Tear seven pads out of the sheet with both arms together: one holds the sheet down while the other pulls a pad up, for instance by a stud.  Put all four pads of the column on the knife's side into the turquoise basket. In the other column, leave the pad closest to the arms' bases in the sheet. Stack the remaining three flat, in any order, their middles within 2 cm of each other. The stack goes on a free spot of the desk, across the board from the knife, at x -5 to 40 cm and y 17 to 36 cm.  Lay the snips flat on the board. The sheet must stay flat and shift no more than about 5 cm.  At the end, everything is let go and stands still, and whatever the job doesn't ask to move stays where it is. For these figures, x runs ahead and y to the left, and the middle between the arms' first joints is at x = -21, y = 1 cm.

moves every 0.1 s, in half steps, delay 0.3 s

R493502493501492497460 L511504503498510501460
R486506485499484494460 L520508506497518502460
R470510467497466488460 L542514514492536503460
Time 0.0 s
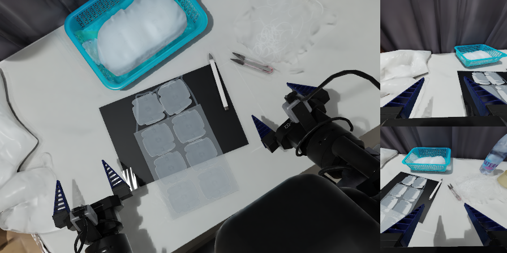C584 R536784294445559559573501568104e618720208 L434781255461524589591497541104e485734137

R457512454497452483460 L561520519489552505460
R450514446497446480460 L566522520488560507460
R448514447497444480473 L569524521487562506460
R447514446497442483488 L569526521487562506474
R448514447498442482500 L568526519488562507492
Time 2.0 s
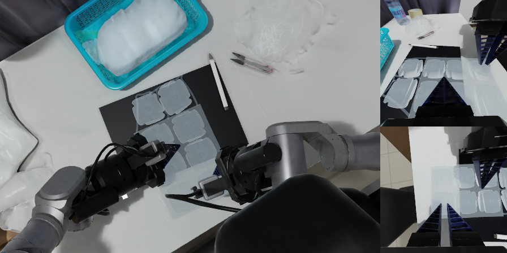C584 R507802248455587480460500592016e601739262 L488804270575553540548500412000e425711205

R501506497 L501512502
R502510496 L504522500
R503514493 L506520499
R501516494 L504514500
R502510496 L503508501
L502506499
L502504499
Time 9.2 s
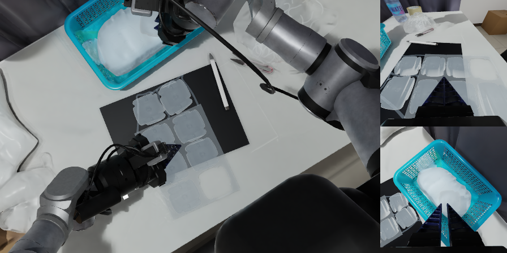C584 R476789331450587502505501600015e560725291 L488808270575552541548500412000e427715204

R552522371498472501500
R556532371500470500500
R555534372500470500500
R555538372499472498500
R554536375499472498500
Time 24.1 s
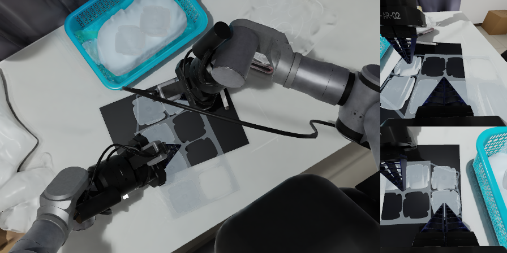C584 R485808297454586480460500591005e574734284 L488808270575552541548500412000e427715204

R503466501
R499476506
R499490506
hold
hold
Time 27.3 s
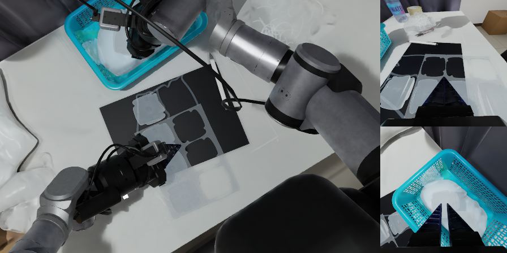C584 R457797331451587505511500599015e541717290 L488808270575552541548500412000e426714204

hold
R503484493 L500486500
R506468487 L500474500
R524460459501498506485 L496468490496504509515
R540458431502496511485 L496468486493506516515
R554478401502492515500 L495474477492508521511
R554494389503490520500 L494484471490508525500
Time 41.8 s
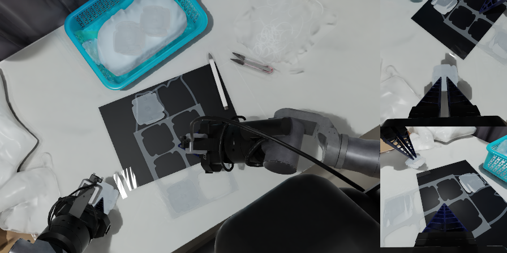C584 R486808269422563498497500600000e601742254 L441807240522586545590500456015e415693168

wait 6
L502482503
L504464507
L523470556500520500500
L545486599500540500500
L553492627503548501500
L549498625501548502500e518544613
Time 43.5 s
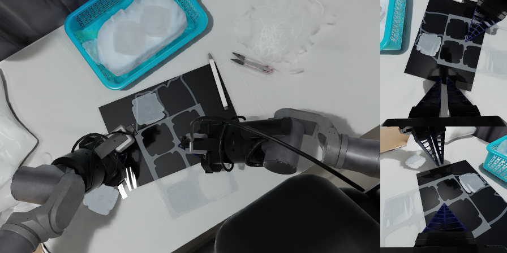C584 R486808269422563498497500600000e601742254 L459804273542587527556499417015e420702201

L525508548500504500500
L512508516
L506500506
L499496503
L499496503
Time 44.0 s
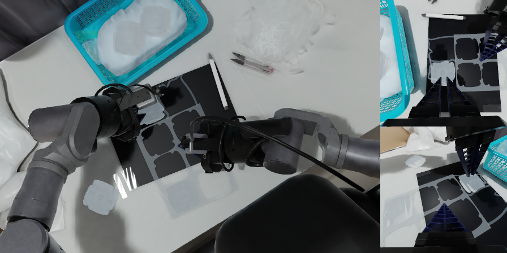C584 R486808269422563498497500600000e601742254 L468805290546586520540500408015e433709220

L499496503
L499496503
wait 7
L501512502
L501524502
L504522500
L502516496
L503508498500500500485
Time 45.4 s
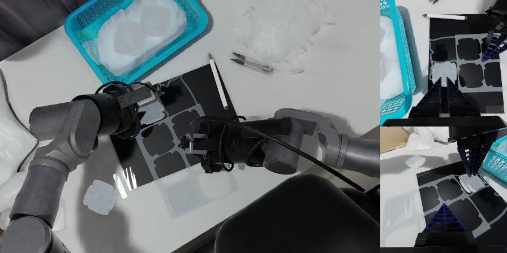C584 R486808269422563498497500600000e601742254 L467806291546587520540500408015e434710221

L505504497500500500485
R501504497 L503502501500500500495
R501504497 L504500500
L503494498
L503484501
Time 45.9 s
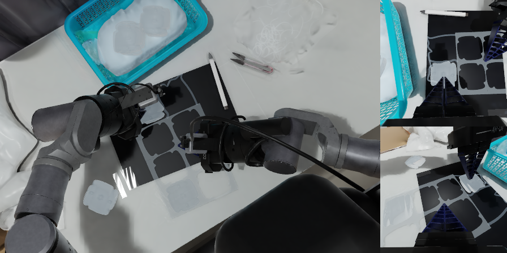C584 R486808269422563498497500600000e601742254 L467808291546587520540500408005e435711221

L504474500
L502468499
L499480498
L501494497
hold
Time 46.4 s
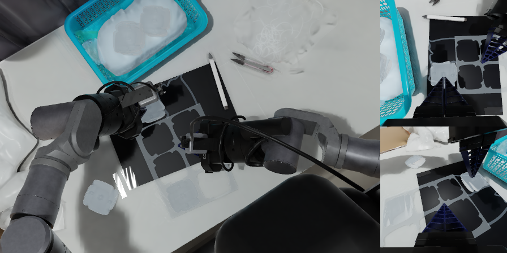C584 R486808269422563498497500600000e601742254 L467803291546586520540500408005e434709221

hold
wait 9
L492498486500494500496
L484498470500488500496
L468500430500474500496
L461500399499464498496
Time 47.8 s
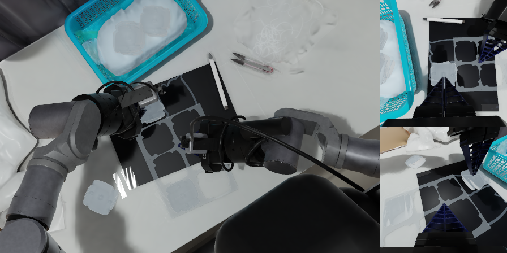C584 R486808269422563498497500600000e601742254 L467802290545587521542500409005e430706216

L456500379499462498496
L461498380499462498496
L459498377498460497496
L459498380498458497496
L459500384499460498496
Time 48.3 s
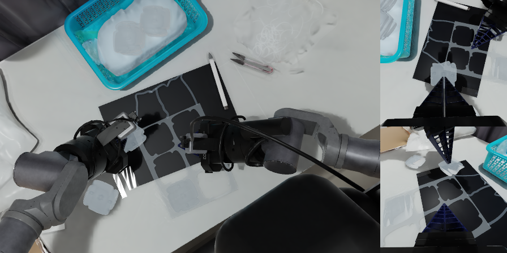C584 R486808269422563498497500600000e601742254 L454801268535587535569501428005e417698195

L462498389499464498496
L473514425499476498496
L482530459499488498496
L493526485
L497518495
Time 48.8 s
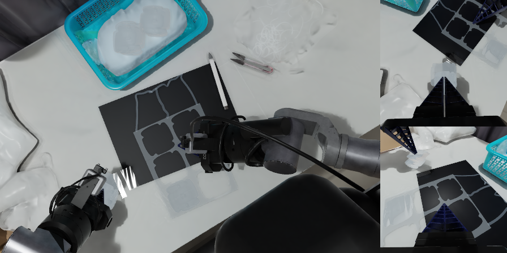C584 R486808269422563498497500600000e601742254 L442802241522587544589501454005e414690172

L503508501502500499514
L502502499502500499511
L502502499500500500508
hold
hold
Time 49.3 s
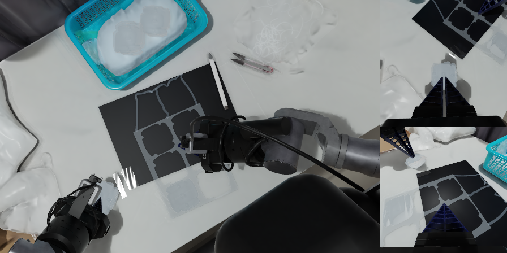C584 R486808269422563498497500600000e601742254 L441805240522586545590500456015e414692169

hold
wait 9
R502486499 L500486500
R502468499 L500472500
R523464530498506489528 L497458502500500500540
R542468561496512479528 L497452502500500500540
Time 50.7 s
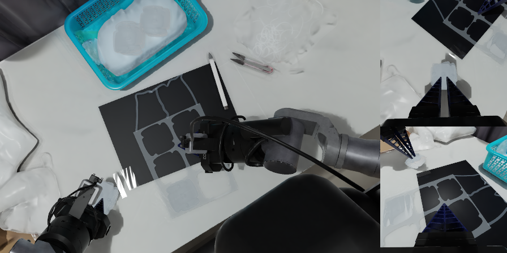C584 R487808269423564498497500600000e601741255 L441804239522587545590500456015e414690168

R559478591497518472520 L493452500500500500540
R564482599496520467500 L492452495500502500540
R569486603495522465500 L491458496501500502540
R566484603496520467500 L493464497501500502527
R568488602495520465500 L497478499500500500511
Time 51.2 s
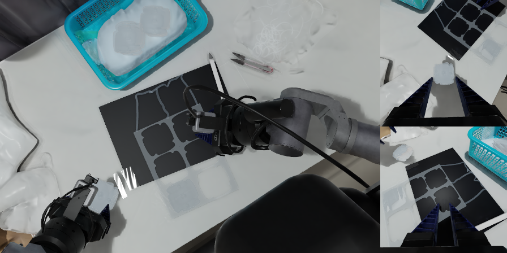C584 R501805284440580502509504600028e601739261 L440794239523587545590499456077e414683166

R569490603495522465500 L497492502
R567490600496520467500
R565490594496520467500
R543492570497516476500
R524492546499510487500
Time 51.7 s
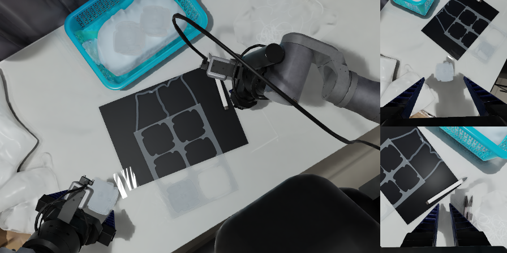C584 R521803309471596506528503596028e596734276 L440789239522587545590500456103e414679165

R507496519499504494500
R497496507
R492496498
R491498496
R491498496
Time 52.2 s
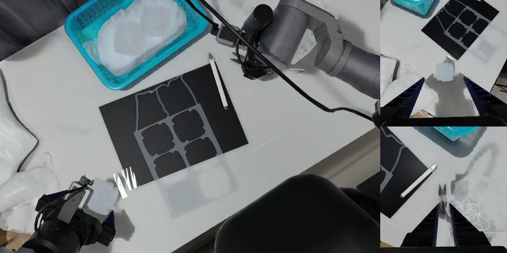C584 R529802320485599507536499593028e591731284 L440789239522587545590500456103e414679165

R491498496
R492498498
R493500497
R496500498
hold
hold
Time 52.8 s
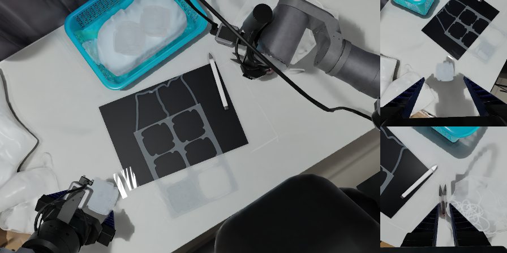C584 R529802320485599506536500593028e591731284 L439789239522587545590500456103e414679165

hold
R497514499
R494526499
R496534498
R494534499500498500500
R499524498
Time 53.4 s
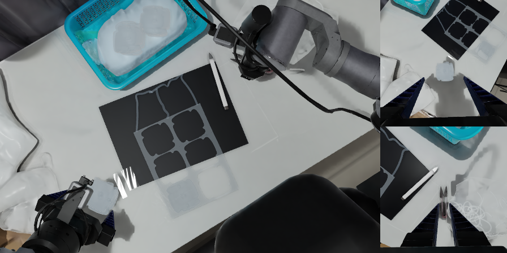C584 R527805319484598506536500593028e590731284 L439789239522587545590500456103e414679165

R502514499
R503508501500500500472
R502504499500500500472
R504502500499500498486
R504502500499500498492
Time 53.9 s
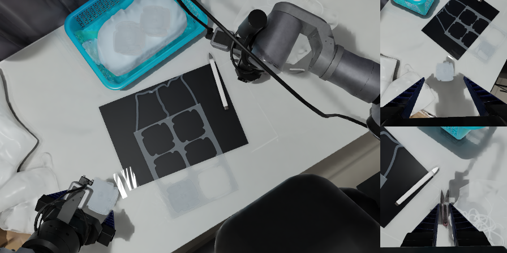C584 R526809319483598506536500593015e589733283 L439789239522587545590500456103e414679165

R504488500499500498492
R504476500500500500492
R500466504
R502464503
R502478503
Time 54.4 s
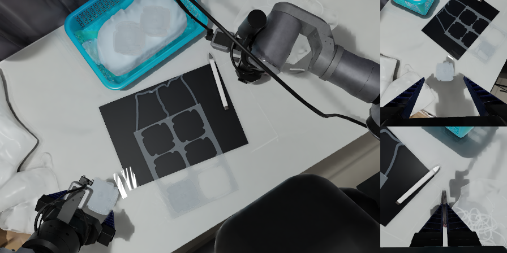C584 R526808319484598506535500594009e589732283 L439789239522587545590500456103e414679165

R500490504
R502496503
R502498503
R503498505
R502498503
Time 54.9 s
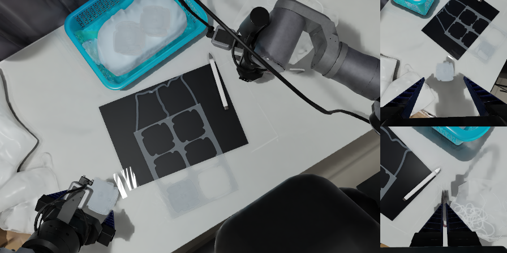C584 R527803319483598506535500594009e590732284 L439789239522587545590500456103e414679165

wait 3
R490498495500510500492
R478500488500518500492
R449500468500536500492
R434500454500552500492
R420500443498556501492
R425500448500560500492e430518482
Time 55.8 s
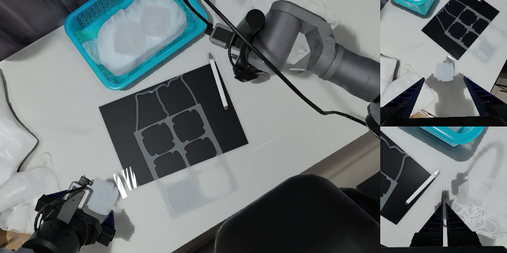C584 R523803317486599509551499586009e585733282 L439789239522587545590500456103e414679165

R428500448500558500492e431512484
R433500452500554500492
R453520466498532501492
R476538480500512500492
R496534493499506498492e501494513
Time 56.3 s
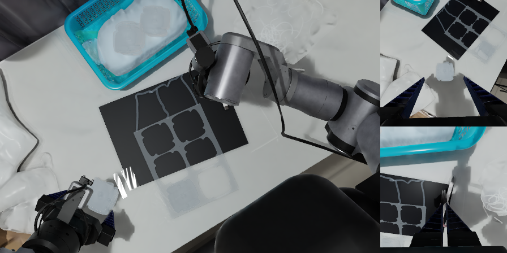C584 R503803304492598516590500544009e570738278 L439789239522587545590500456103e414679165

R498522489e508488521
R503508505502498499519
R498504497500498500519
R499500498500500500514
Re503496508
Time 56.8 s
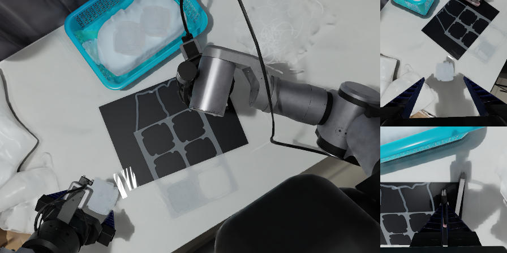C584 R502809302493599515592500540019e566738277 L439789239522587545590500456103e414679165

Re503496508
hold
hold
hold
R499482498
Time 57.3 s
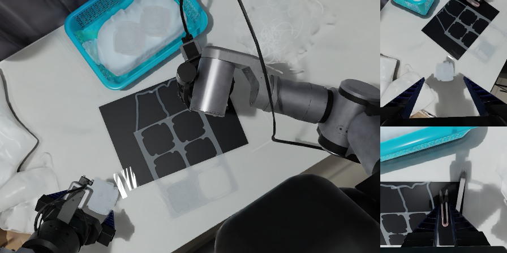C584 R502809302493599515592500540026e566738278 L439789239522587545590500456103e414679165

R500462500
R510436520512500504540
R522422536522500510540
R524436532521500511540e554480530
R520452525516500507540e545476531
R510476513509498504532
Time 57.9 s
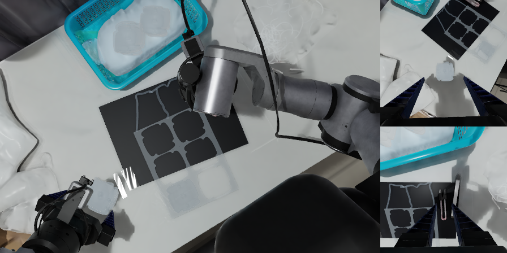C584 R504796306489596525592500540066e570736281 L439789239522587545590500456103e414679165

R501492502501500502516
hold
hold
hold
hold
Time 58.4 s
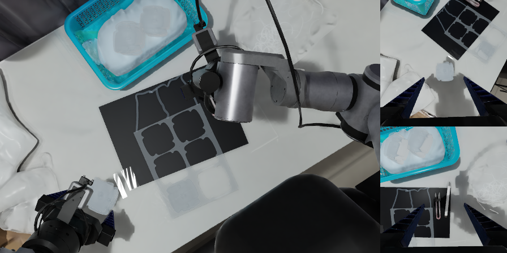C584 R506791309487595529591500541103e576734284 L439789239522587545590500456103e414679165

hold
hold
hold
hold
hold
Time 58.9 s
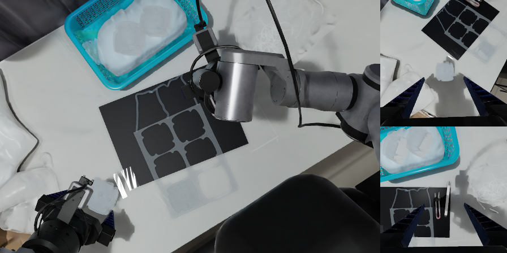C584 R506791308487595529592500540103e576734284 L439789239522587545590500456103e414679165

hold
hold
hold
hold
hold
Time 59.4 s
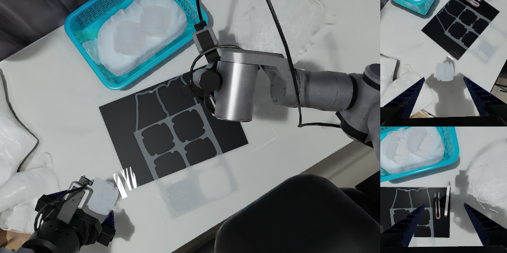C584 R506791309487595529592500540103e576734284 L439789239522587545590500456103e414679165

done
